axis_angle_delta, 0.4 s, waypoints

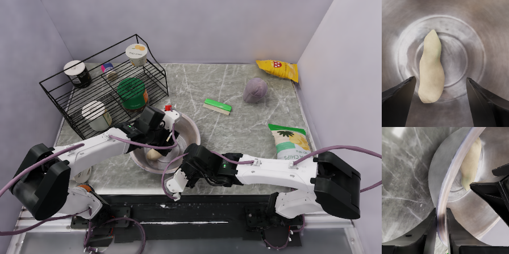R 169 12 101, 24 61 -76, 59 53 61, 15. L 264 94 86, 43 -39 -81, -64 -77 2, 73. Camera -123 8 861, 51 -2 -86, -1 -100 2

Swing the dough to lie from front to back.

right rotation: 0.60 0.44 0.67 0.1; gripper: 0.7
left position: -0.6 2.7 -4.0; rotation: 0.71 0.55 -0.43 6.5; gripper: 7.3
